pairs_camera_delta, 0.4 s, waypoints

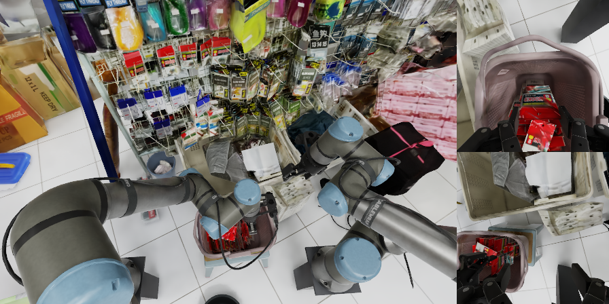R 246 98 895, -23 51 83, 96 -5 29, 88. L 86 270 946, 12 52 84, 15 83 -54, 60. Camera 1380, 0 -55 -84

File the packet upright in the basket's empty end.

R: position x=+0 y=+0 z=+0 rotation rx=+0.3 ry=-0.3 rz=-0.1 grip=-1 | L: position x=+5 y=+24 z=+38 rotation rx=-0.3 ry=+0.1 rz=-0.1 grip=-16
